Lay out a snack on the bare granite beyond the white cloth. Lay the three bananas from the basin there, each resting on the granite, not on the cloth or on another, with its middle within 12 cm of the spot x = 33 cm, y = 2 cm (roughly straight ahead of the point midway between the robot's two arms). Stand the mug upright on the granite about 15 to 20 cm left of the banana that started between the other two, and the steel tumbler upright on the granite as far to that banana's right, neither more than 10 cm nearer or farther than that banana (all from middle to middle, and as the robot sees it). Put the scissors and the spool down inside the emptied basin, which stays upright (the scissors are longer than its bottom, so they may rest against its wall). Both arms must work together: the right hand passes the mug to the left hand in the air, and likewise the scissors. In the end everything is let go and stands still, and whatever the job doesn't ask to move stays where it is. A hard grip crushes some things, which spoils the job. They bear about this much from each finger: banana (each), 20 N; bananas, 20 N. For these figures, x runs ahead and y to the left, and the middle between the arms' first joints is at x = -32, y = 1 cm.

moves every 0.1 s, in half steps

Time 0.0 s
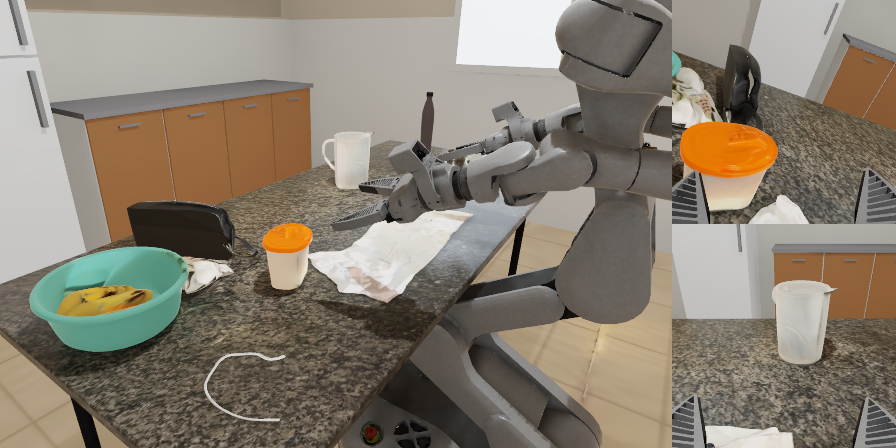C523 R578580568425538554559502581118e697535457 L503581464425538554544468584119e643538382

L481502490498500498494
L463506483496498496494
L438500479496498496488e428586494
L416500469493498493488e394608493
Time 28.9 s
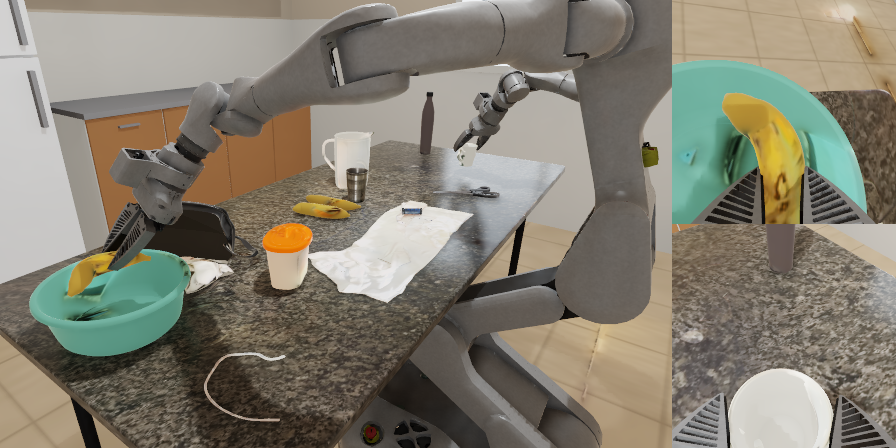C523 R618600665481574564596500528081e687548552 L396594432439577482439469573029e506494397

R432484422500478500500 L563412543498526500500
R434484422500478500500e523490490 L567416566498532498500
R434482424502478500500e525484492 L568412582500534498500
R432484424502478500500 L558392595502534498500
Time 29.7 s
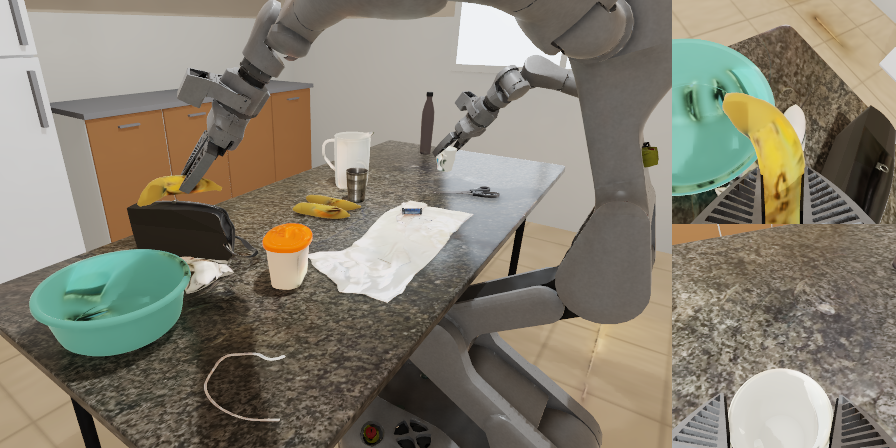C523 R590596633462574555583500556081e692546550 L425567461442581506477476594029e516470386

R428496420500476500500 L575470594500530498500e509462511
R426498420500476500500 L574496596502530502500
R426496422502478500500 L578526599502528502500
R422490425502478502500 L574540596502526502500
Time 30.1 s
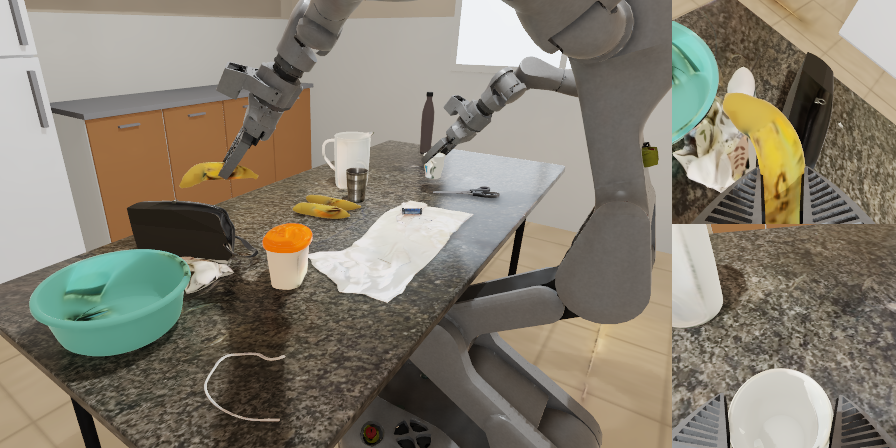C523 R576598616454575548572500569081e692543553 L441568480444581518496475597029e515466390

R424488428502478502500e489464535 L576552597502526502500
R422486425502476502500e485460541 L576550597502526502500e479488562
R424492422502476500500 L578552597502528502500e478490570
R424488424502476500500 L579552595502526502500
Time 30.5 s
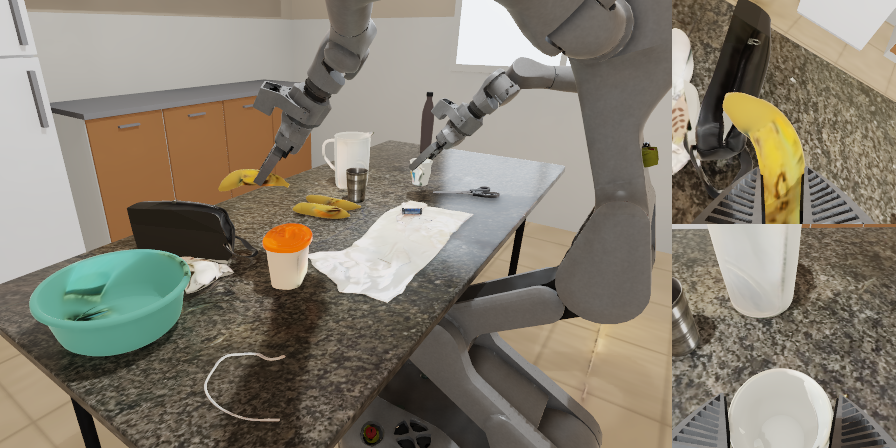C523 R562598599447576539560500580081e688537560 L456578499447580529514474596029e511465402

R422482429502478502500 L581554595502526502500
R419480431504478504500e453486540 L580554599502528502500
R417474433504478504500e443508533 L572560596502528500500
R411462440505478506500 L564566596502526500500
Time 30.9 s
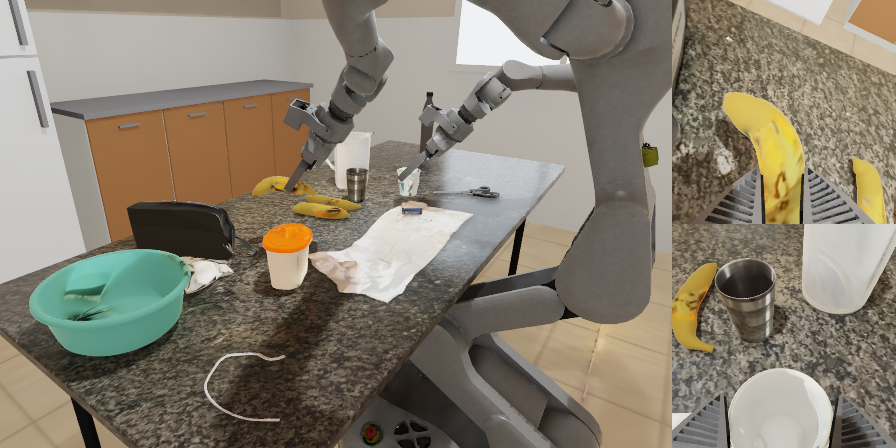C523 R549601582443577529546501589081e679536567 L470588518453579540531473591029e507469417

R406452444505478508500 L542576594500524498500
R407452440505478508500 L530584597498526494500
R409454436505478506500e409554505 L521592588499524492500
R411458433503478506500 L518596580499522492500e495568566
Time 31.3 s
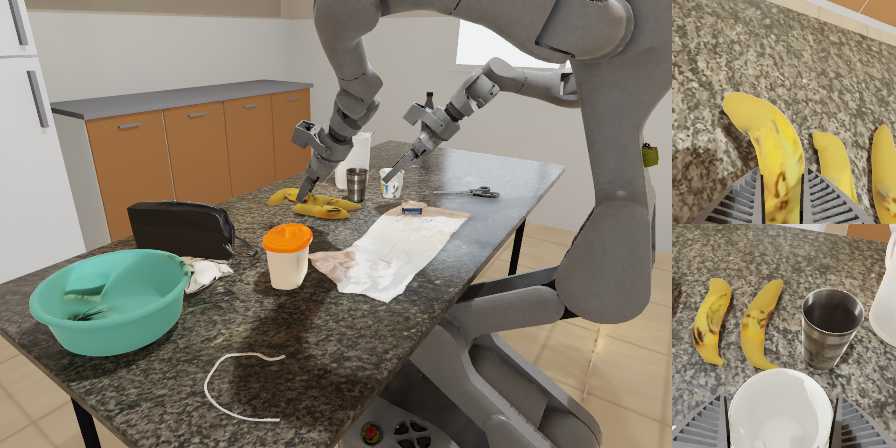C523 R534597567438576520531500595081e663545569 L475604537463580548546471584029e505477433

R413460433502478506500 L513588557498516494500e496568550
R418468429500478504500 L511582535498510496500
R429472438502482504500e421504510 L509562517498506498500
R436472445502484504500e433492513 L503542508
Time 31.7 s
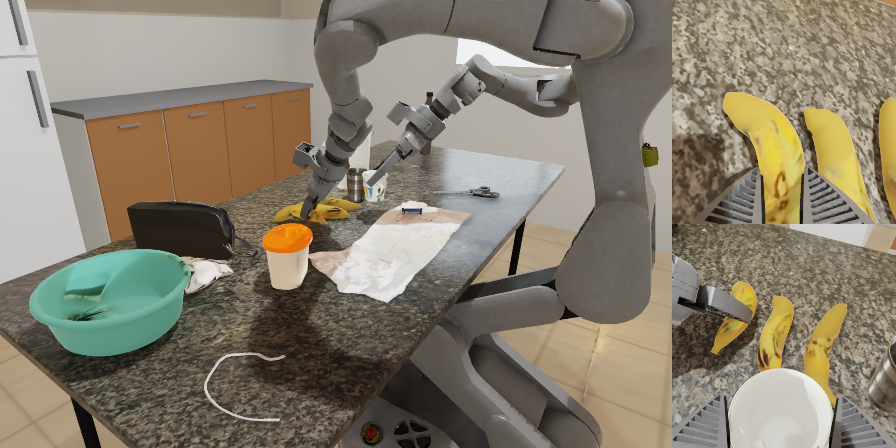C523 R521594552435576511517500599081e647550569 L477618544468581549550471582029e505487441

R446470468502490504500 L500520504502502500519
R458476474502492504500 L500506502502500500519
R479488486 L496498502500500500512
R490492499e495488510
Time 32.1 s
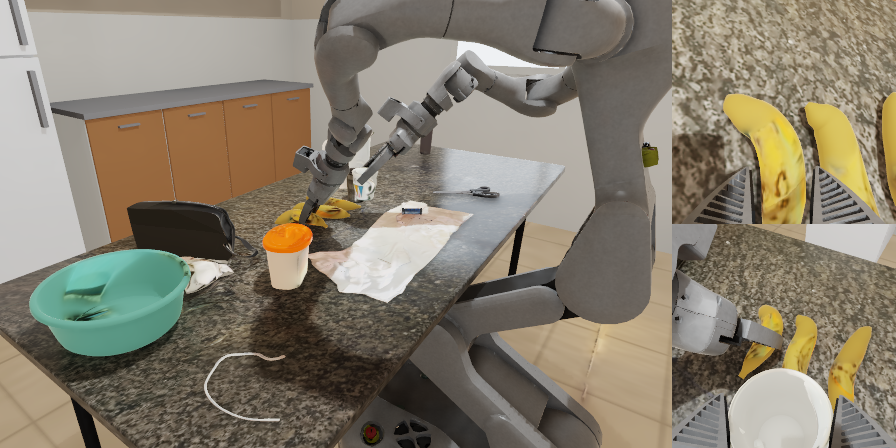C523 R515591547434575507512500599081e640549569 L477620544468581549550471581046e505489442

R496496506e499486510
R495490510 L498496502
R496494504
R496494504
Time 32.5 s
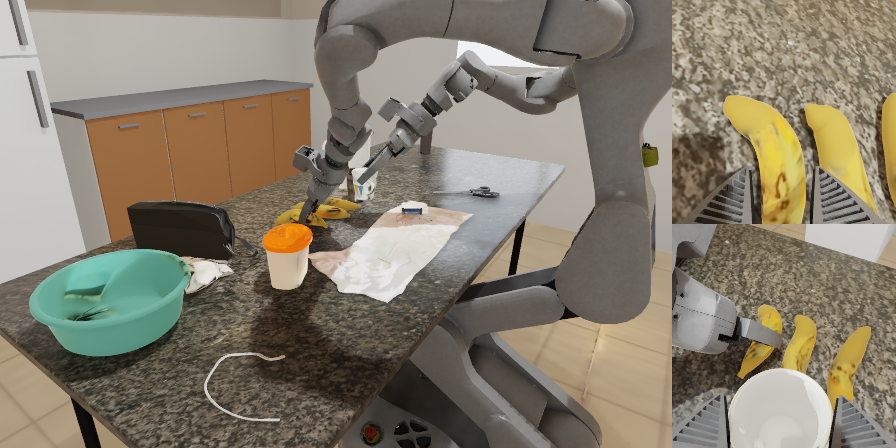C523 R515591547434575508512500599081e640548570 L477619544468581549551471581046e505489442

R498496504
R498496502
hold
hold
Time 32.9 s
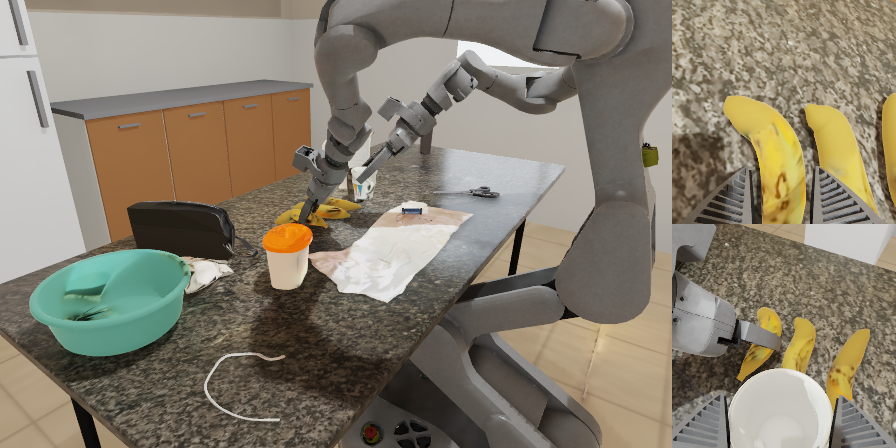C523 R514590547433574508512500599081e640548570 L477619544468581549550471581046e505488441

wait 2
L505480492
L507458487
L509428483500502500500
L512408481500506502500
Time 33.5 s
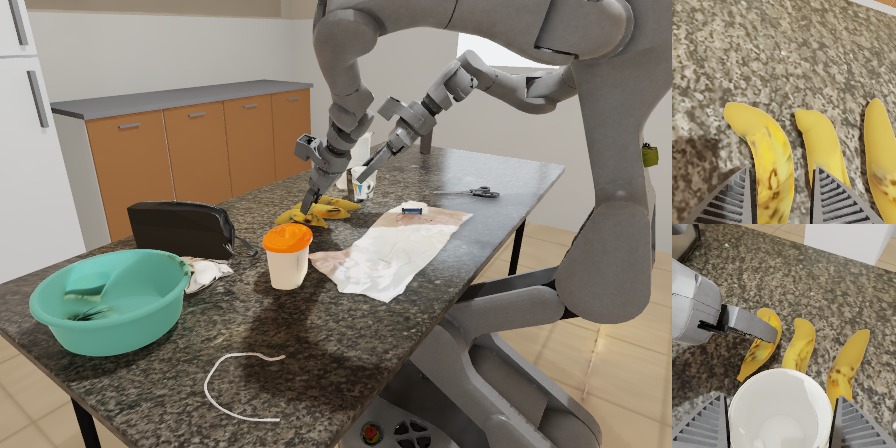C523 R514590547433574508512500599081e640548570 L479609542469581550552470580046e504482436

L511406487498522504500e501444436
L513412491498534504500e503450438
L513426493496548506494
L512434497495558508494
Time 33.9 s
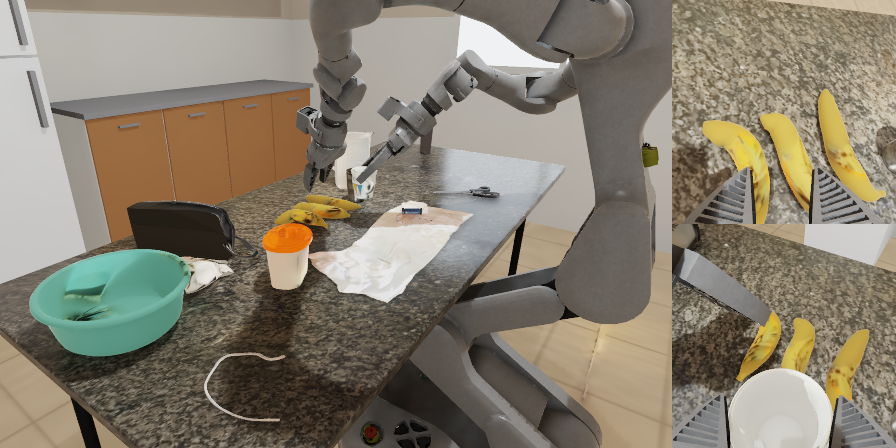C523 R514590548433574508512500599081e640548570 L484593541482582555573473563043e506471427

L508440497493562509491
L508442497493562509495
L514446495493562507493e511476511
L518450497493560507495e508484519
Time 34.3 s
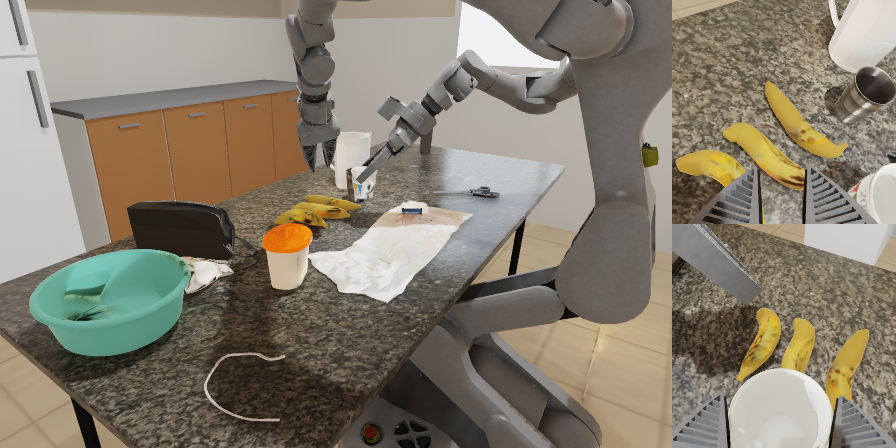C523 R514590548433574508512500599081e640548570 L487581542503583556595480525032e509464429

L538472501493558507500
L558486507491560507500
L571494518494558505500
L574504522496552506500
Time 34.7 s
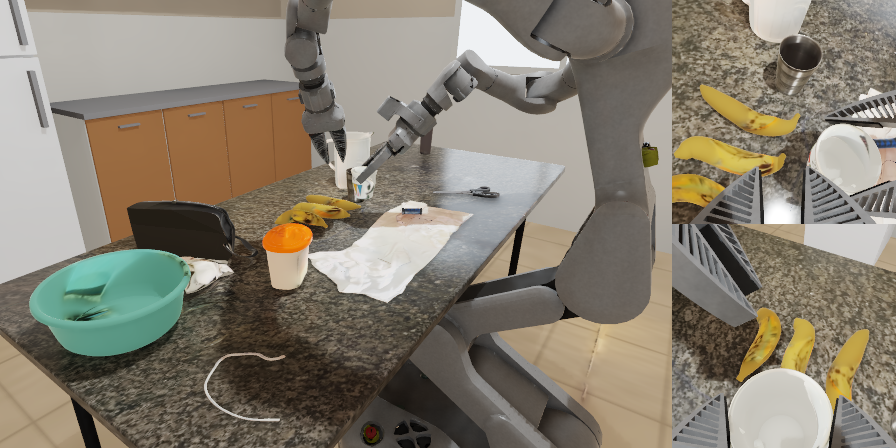C523 R514590548433574508512500599081e640548570 L499578543521586546598484485031e511462437

L563508519496540506500
L549508516498532504500
L523506510500518504500e499512514
L508504505e494510500
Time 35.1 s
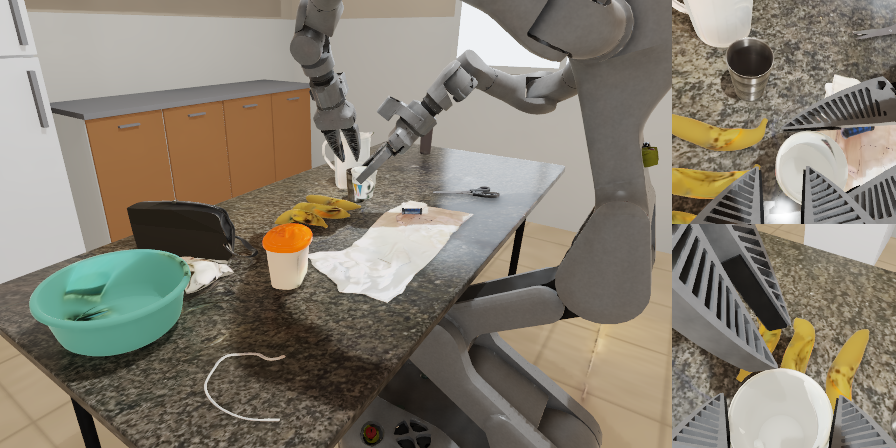C523 R514590548433574508512500599081e640548570 L508578546527587541594486468031e513462444

L498508494
L498508496
L498506496
L498506496
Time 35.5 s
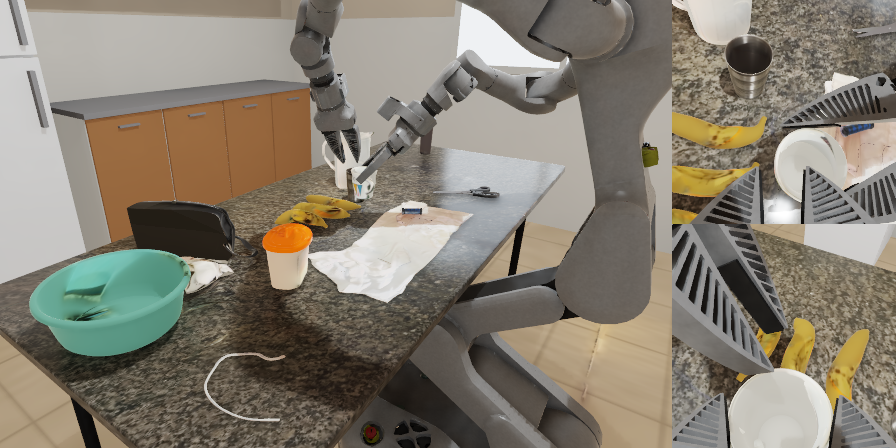C523 R514590548433574508512500599081e640548570 L508579546527587541594486468031e513463443

L498504498
hold
hold
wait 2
L503520508
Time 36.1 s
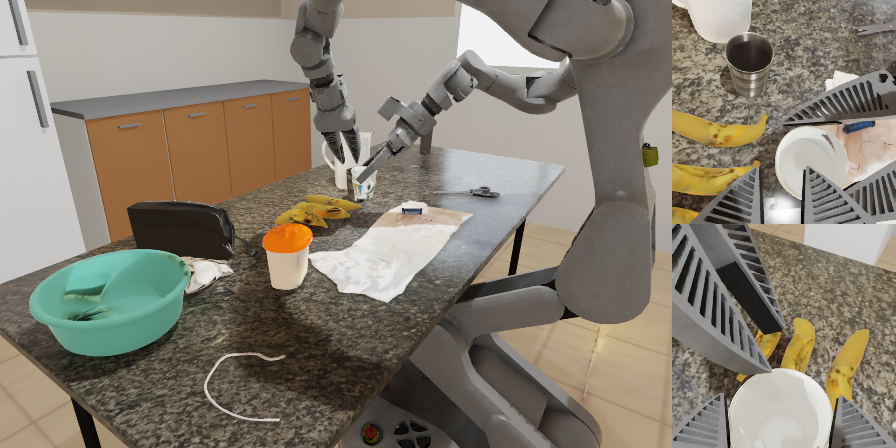C523 R514590548433574508512500599081e640548570 L507580545527587541594486468031e512463444

L509540517
L512550523
L516548525
L514540521
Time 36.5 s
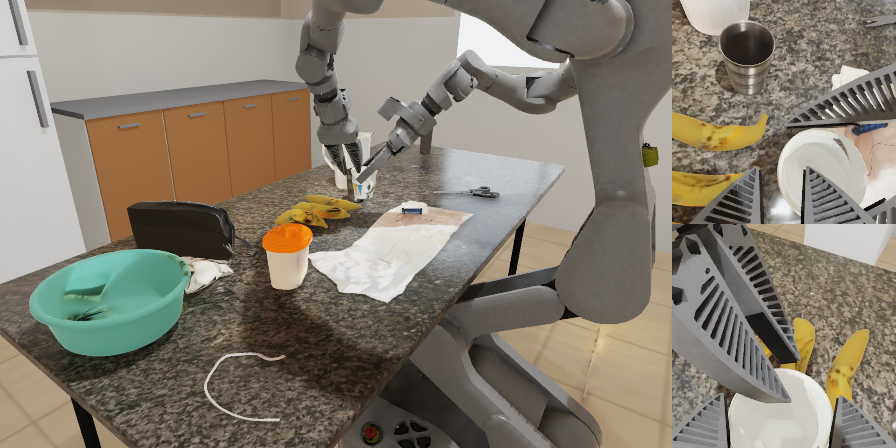C523 R514590548433574508512500599081e640548570 L509589549527588540594486468031e512468448

L513530517
L507512513500498498494
L503500506500498498494
L502496504500500498488e496506496
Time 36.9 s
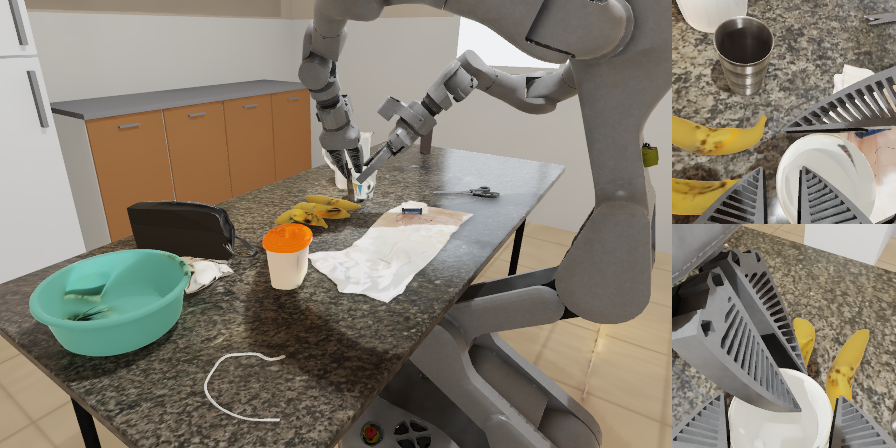C523 R514590548433574508512500599081e640548570 L511592551527588540594486468023e512470450

L502496502500500498488e494506496
L498502498500498498489
L498500498500498500492
L500500500500500500494
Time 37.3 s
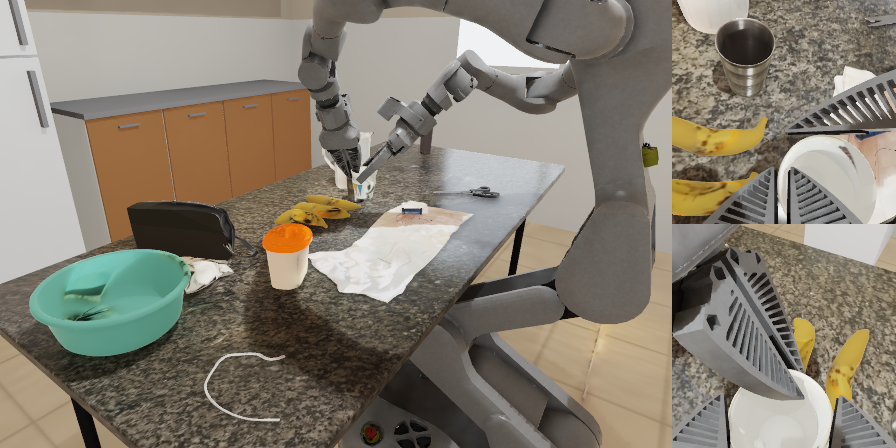C523 R514590548433574508512500599081e640548570 L510592551527587540594486468008e511471449

L502498500500500498495
L502498500500500498495
L502500500500500500495
L502500502500500500504
L502498502
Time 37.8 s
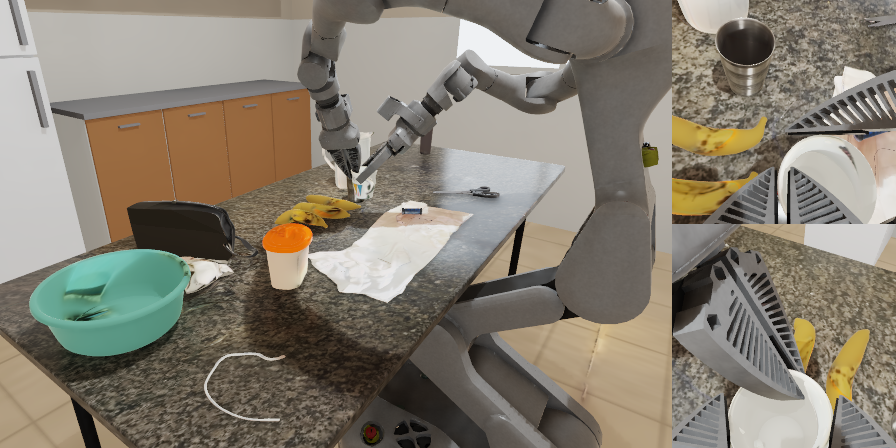C523 R514590547433574508512500599081e641548570 L510592551527587540594485469008e511471449

R502500500500500500522
R502500500500500500522 L502500500
R514488499500500500514 L500500500
R526478496e522462528
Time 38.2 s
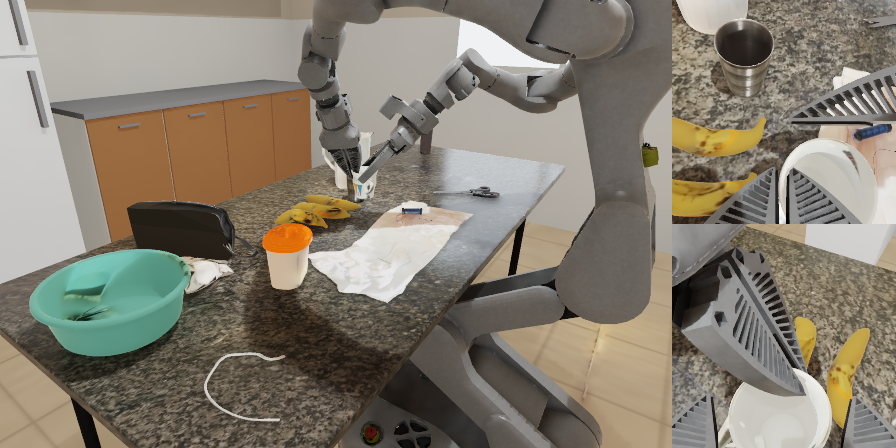C523 R516589547434575508512500599100e643546572 L511591551527587540594485468007e511471449

R550470506500498498500e547440538 L498500500
R563460519500496498500
R581470543500492494500 L477502488500496500500
R596490556499488490500 L458504478500492500500
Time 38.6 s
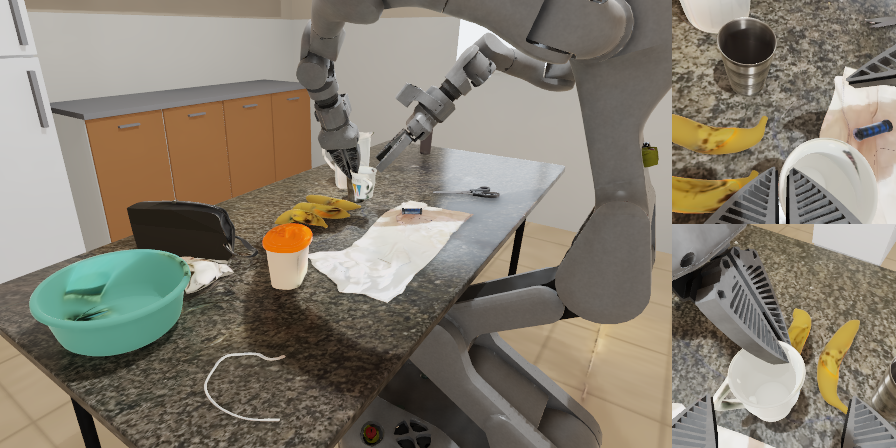C523 R529582550435576503506502600100e655532578 L509592549527587541594485470007e511472448

R599510570499488484505 L427508460500486500500
R594520578501488484505 L408508450502482500500
R576516572503490486505 L386510441502478502500
R578534551499490484500 L379508436500478502500
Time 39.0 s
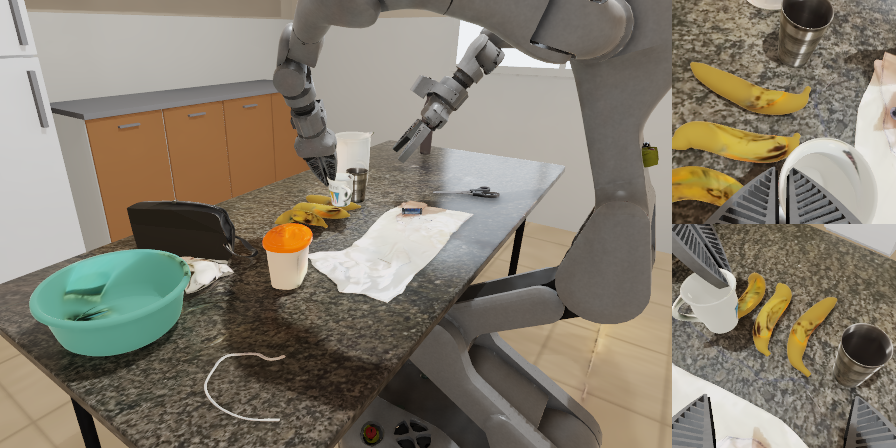C523 R542580565439579499497500600105e671518577 L491594539522587544597485482007e507474440

R581542541495490484500 L377514434500476500500e478530450
R595552540492490479500e524552474 L381520434500476500500e480538452
R607560541490490477500 L392546425498474498500
R597544544492492481500 L397554429500476500500
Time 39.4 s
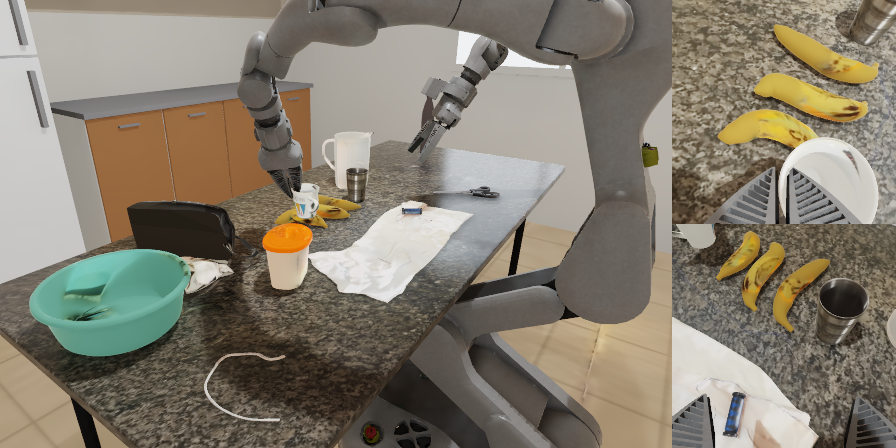C523 R558584576448585493489501599105e676524573 L468599527514587547599485498007e504480433

R595538542493492481500 L420556447500482500500
R597536544495492482500 L439560457500486500500
R607540547493492481500 L470552477500494500500
R612544549494492479500 L489546489
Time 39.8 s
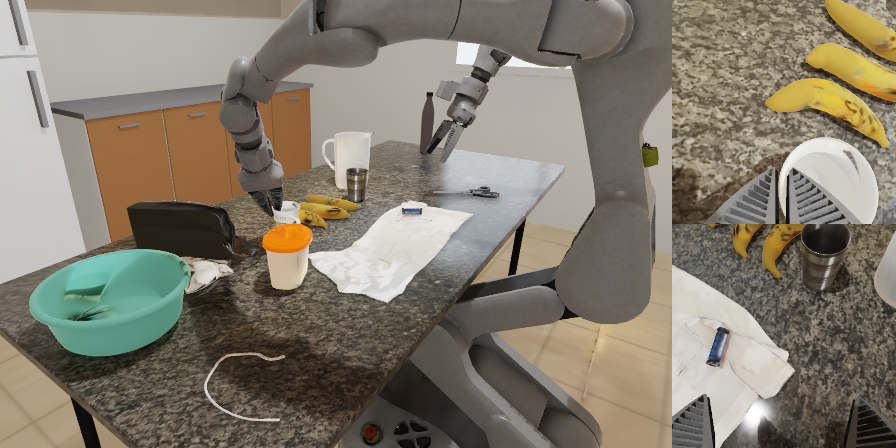C523 R576588588458590490484504599105e683524569 L458609520510587548599485506007e503487433

R616546550494492479500 L498524496498500500522
R614542554496492480500 L498508496498500500522
R616542552497498486500 L496500496500500500514e498506494
R616538550501502492500 L496502496e499506492
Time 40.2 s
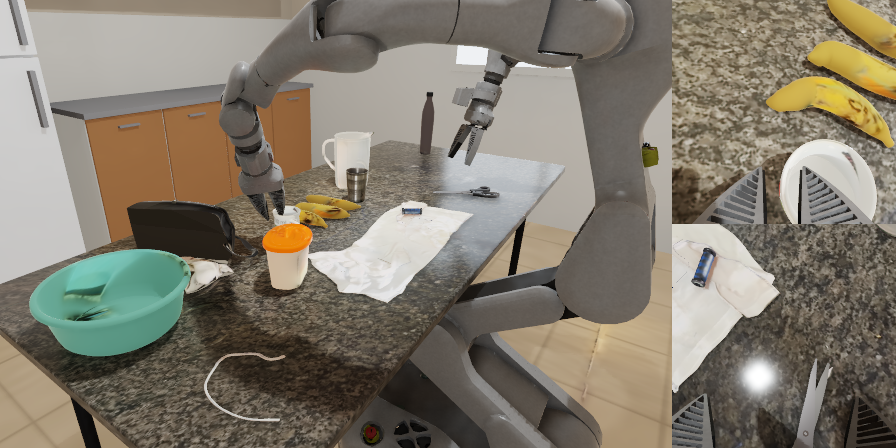C523 R598595600468594488480506598105e690524563 L457610521510587549599485505026e503489434

R621542540504508500500 L499506492
R622544532505514506500 L500506494
R614544523505516508500e583510413 L500502496
R606538523507516509500e575492418 L500502496
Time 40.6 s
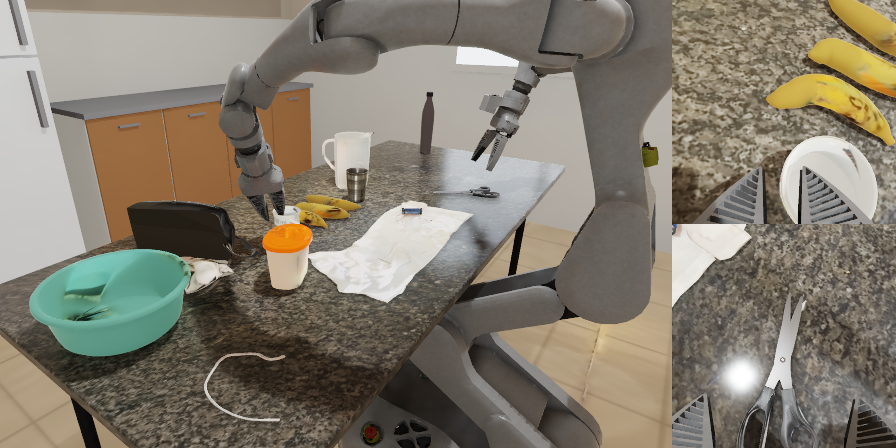C523 R619601609462593496489499599105e704529549 L458610520510587548599485506026e503489433

R591536512504512502500
R570526508502510502500
R535512511504506502500
R515504507e511488491
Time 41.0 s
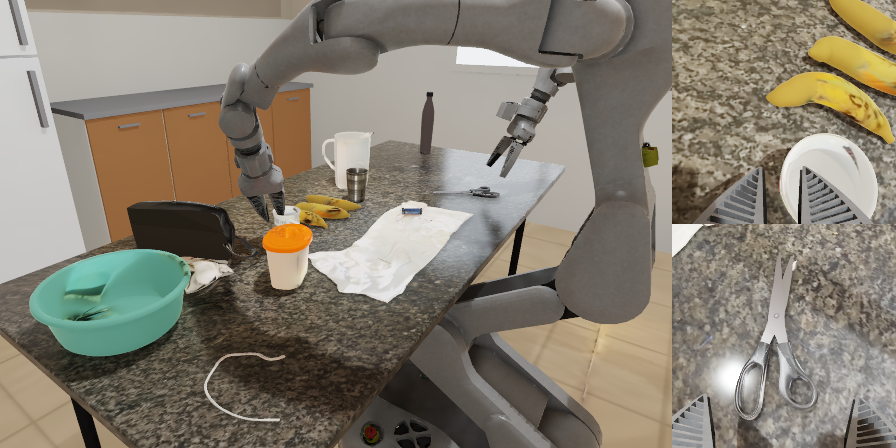C523 R630605610460592500494497600105e710529541 L458610520510587548599485506026e503489433

R506500504e506484500
hold
hold
R500496502
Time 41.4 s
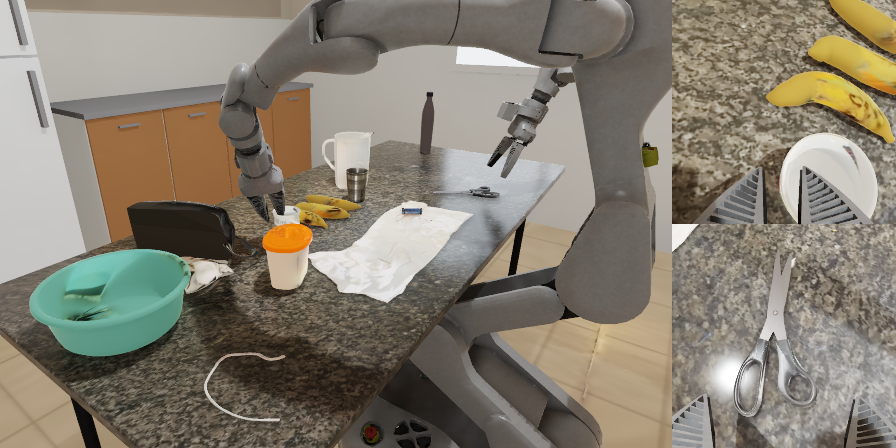C523 R631606610461592500494497600105e711528540 L458611520510587548599485506026e503489433

R500496502
hold
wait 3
L497480492
L495460482
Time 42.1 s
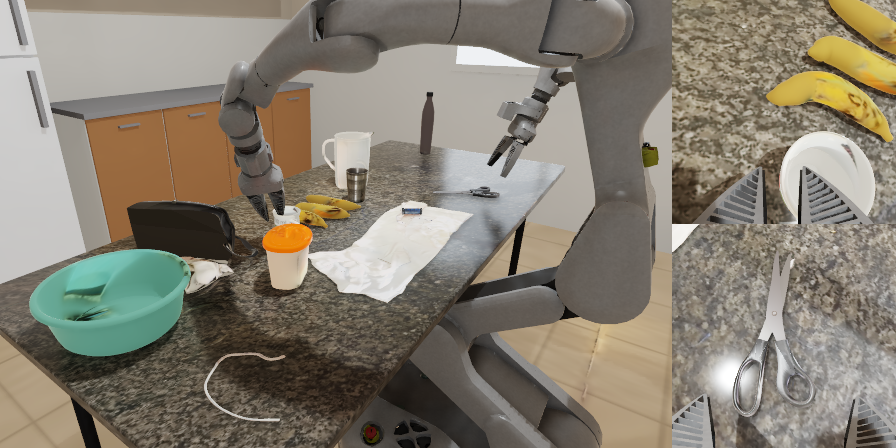C523 R631605610460592501494497600105e711528540 L457608519510587548599485506026e503487432

L509436483500508502500
L525422484498516504500
L555424511499532508507
L580434533499544510507
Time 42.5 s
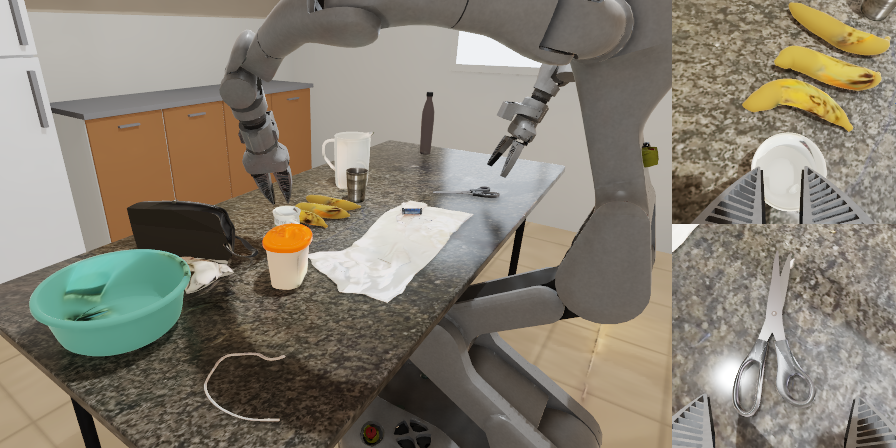C523 R631605610460592501494497600105e711528540 L465596518514588544599489490030e504478427

L602446551497552510509
L610456557497556510506e510476529
L618474558495558510500e509488541
L624496554491556509500
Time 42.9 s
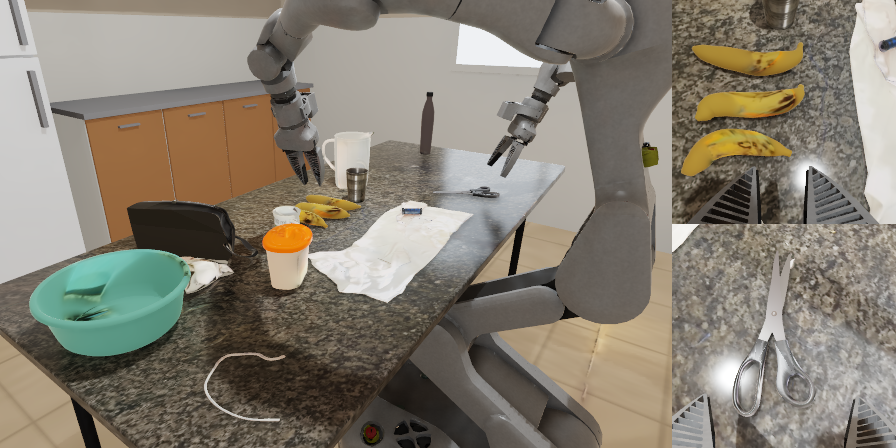C523 R631605610460592501494497600105e711528540 L486589528522591534589496454036e506473434

L628508555489558511500
L628508557491560511500
L628508557491560511500
L626510556489560511500
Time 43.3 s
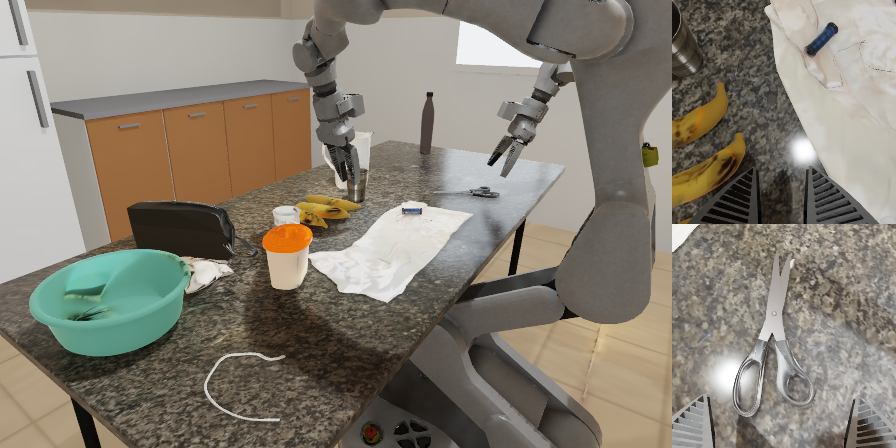C523 R631605610460592501494497600105e711528540 L510591538525595517563498422036e512472451

L624514556489558511500e552512601
L624520554491558511500e560518597
L622538548495558512500
L618546548499558514500
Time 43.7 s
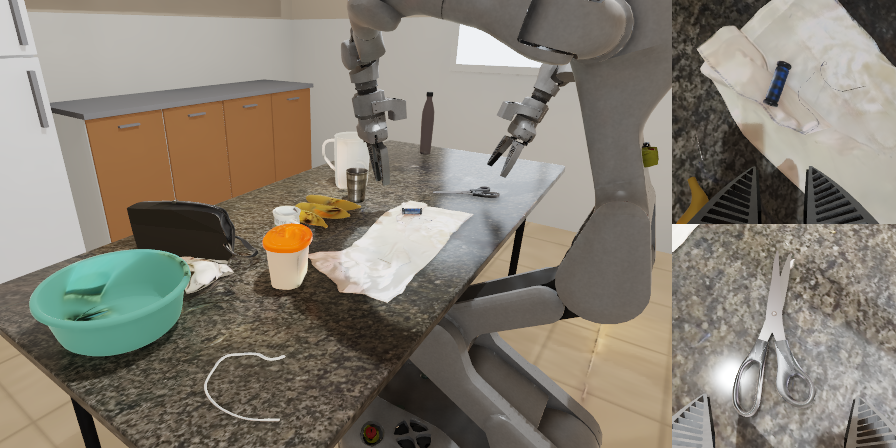C523 R631605610460592501494497600105e711528540 L533596550519598504528499404036e524475469

L609550541499554512500
L597552536501550512500
L574544524501538510500
L559534519502530506500
